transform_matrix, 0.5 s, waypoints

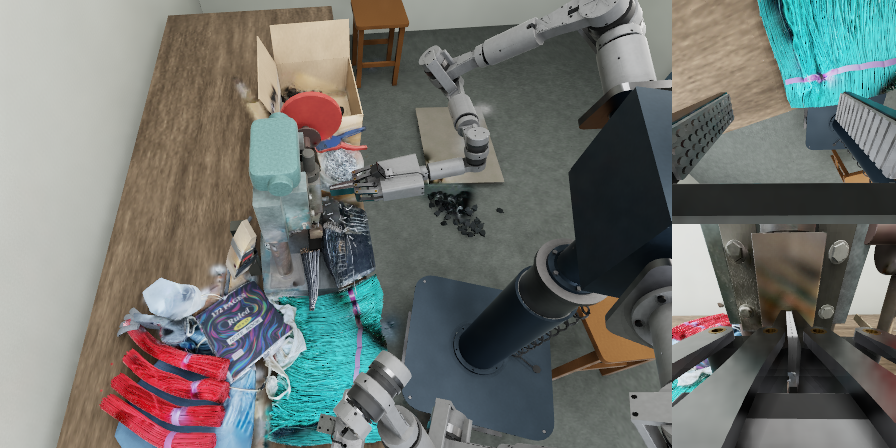R 515 -49 232, 93 33 -18, 33 -94 -2, 0. L 370 434 140, -2 -1 -100, -2 -100 1, 81. Camera 380 483 950, 13 -52 -85, -97 -24 -1
right matrix: 0.172 0.328 0.929 0.515 0.044 -0.944 0.326 -0.049 0.984 -0.015 -0.176 0.232; gripper: 0.000
left matrix: 1.000 -0.017 -0.017 0.370 -0.017 -1.000 -0.012 0.434 -0.017 0.012 -1.000 0.140; gripper: 0.081

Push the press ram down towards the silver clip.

right matrix: 0.162 0.325 0.932 0.477 0.048 -0.946 0.322 -0.062 0.986 -0.007 -0.169 0.231; gripper: 0.081
